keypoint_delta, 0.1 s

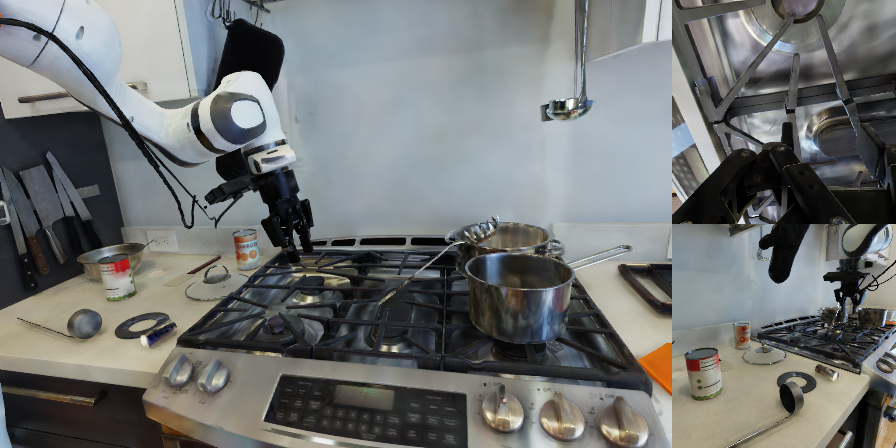R -91 251 753, 22 98 -5, 43 -5 90, 51. Camera 426, -2 25 97, 100 9 0

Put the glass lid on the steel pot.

R454504509523496504503497502
